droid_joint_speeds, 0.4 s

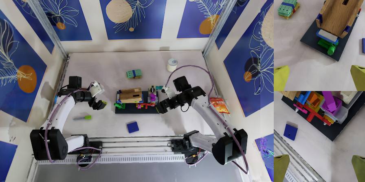R joints 20 64 53 -60 -24 -8, 197 -166 147, 14 49 -86, 55 -76 -34, 92. L joints 0 69 50 -46 40 54, 261 199 152, 31 -64 -70, -89 -46 2, 92. Camera -169 -15 949, 51 1 -86, -2 -100 -2

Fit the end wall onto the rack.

[0.56, 0.26, 0.27, -0.17, 0.22, 0.68, 0.00, 0.30, -0.16, -0.16, 0.04, 0.00, -0.05, 0.00]
